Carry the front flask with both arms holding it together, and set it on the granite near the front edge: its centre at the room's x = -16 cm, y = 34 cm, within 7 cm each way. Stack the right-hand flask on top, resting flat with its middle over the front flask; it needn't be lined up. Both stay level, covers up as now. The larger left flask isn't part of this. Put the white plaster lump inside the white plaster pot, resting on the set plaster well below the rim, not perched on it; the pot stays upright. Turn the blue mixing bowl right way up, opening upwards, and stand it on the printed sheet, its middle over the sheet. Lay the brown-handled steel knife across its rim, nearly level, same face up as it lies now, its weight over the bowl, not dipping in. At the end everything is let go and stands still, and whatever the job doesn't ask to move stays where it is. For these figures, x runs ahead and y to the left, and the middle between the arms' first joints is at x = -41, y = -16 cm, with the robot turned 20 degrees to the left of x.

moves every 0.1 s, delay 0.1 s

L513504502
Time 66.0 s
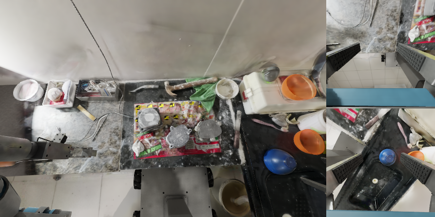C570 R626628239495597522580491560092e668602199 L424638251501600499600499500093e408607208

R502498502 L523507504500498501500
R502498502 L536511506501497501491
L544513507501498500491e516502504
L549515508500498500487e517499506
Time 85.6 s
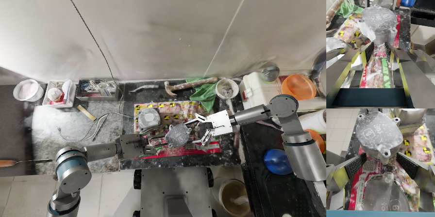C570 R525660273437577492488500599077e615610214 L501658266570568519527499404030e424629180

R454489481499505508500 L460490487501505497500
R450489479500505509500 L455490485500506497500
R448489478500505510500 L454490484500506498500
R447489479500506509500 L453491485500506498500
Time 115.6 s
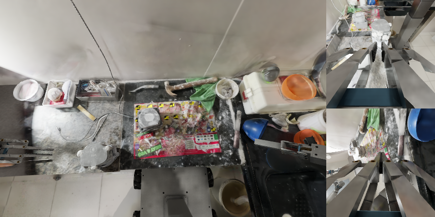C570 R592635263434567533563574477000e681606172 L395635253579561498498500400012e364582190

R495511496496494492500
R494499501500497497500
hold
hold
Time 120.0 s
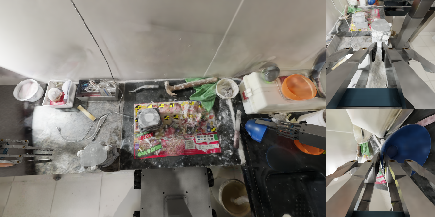C570 R609651286444569545554572457007e678608173 L395635253579561498498500400012e364582190

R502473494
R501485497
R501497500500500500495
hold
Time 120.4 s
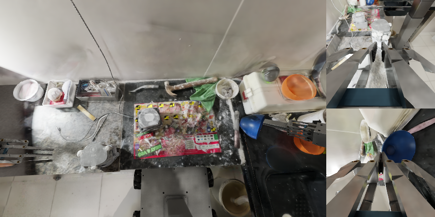C570 R611642284444569545554572457000e680606173 L395635253579561498498500400012e364582190

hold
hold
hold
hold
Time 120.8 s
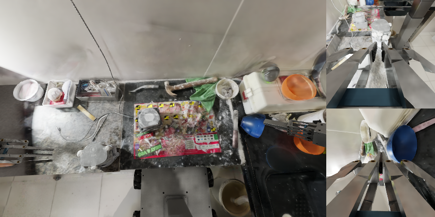C570 R611642285444569545554572457000e680606173 L395635253579561498498500400012e364582190

R509499498502496504514
R518499497505492507509
R523499496506490511519
R527499495506488513512
R518504497505490511518
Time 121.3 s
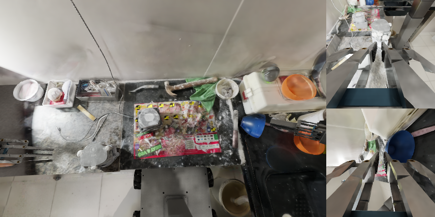C570 R619642283430558541550581470015e680606171 L395635253579561498498500400012e364582190

R508509501505492510512
R500511502503494507511
R495510502501497505506
R497505502
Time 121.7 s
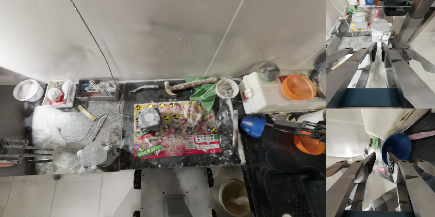C570 R622645283419547536542588480031e677608176 L395635253579561498498500400012e364582190

R498501501
hold
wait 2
R493503503501500500496
R486507506501500501500
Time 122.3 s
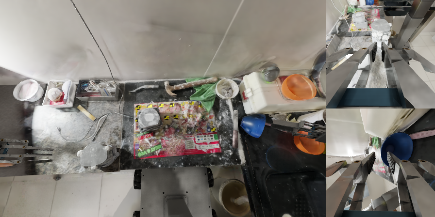C570 R622646284418545536541589481033e676609177 L395635253579561498498500400012e364582190

R481509508501499502490
R479510510501499502492
R483508508500500501490
R487506505500500500494
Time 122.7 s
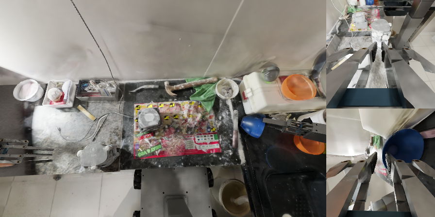C570 R613649287417542536539591483021e671612180 L395635253579561498498500400012e364582190

R494503503500500500490
R498501501500500500492
R500500500500500500493
R500500500500500500495
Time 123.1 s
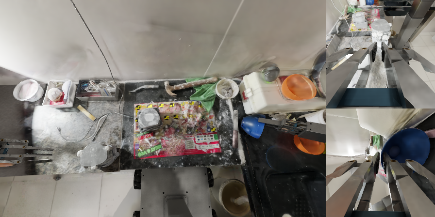C570 R611651288417542536539591483007e670612181 L395635253579561498498500400012e364582190

R500500500500500500495
hold
hold
hold
